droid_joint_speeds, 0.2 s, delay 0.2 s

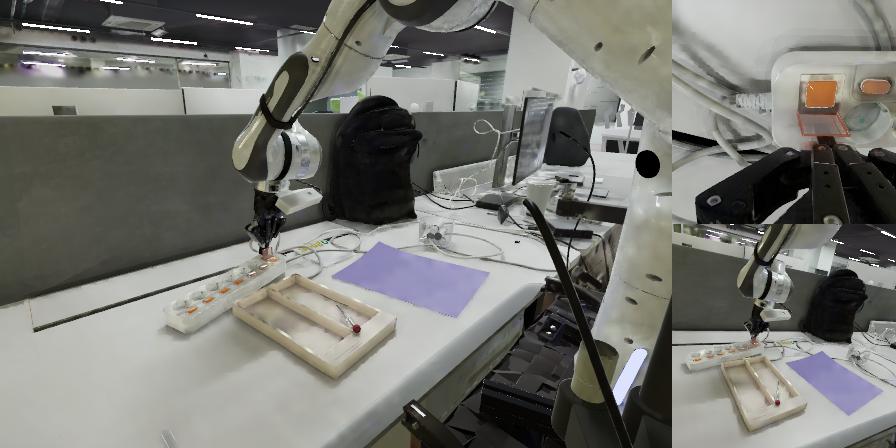R joints 13 49 -7 -92 17 151 -24, 727 85 67, 17 7 -98, -29 96 1, 0. Camera -6 516 407, 70 -65 -31, -68 -73 0

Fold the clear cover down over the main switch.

[-0.01, -0.06, 0.01, -0.12, 0.01, 0.06, -0.02, 1.00]
